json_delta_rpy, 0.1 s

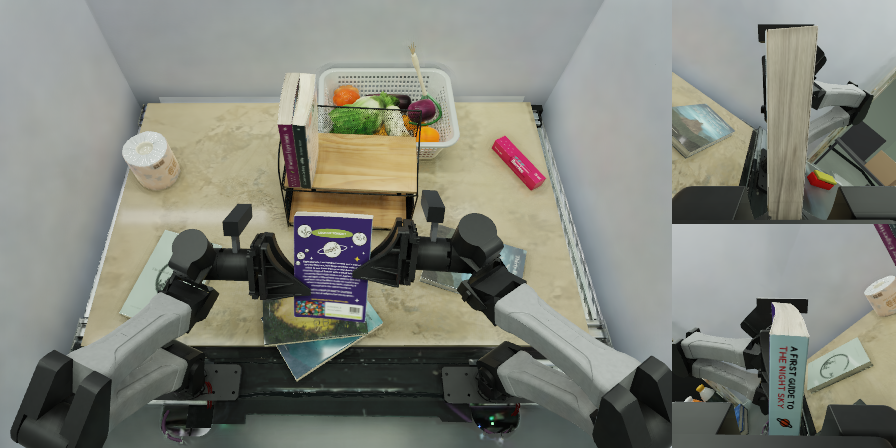R 145 -29 249, 7 100 -1, 76 -6 -64, 17. L 127 67 216, -4 -100 4, -77 6 64, 17. Camera -154 8 959, 49 0 -87, 1 -100 0

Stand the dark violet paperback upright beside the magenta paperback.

{"right": {"position": {"x": 0.8, "y": -2.5, "z": 6.7}, "rotation": {"roll": -0.4, "pitch": -5.5, "yaw": 0.2}, "grip": 0.00}, "left": {"position": {"x": 5.4, "y": -2.8, "z": 4.3}, "rotation": {"roll": -0.3, "pitch": -5.4, "yaw": 0.1}, "grip": 0.00}}
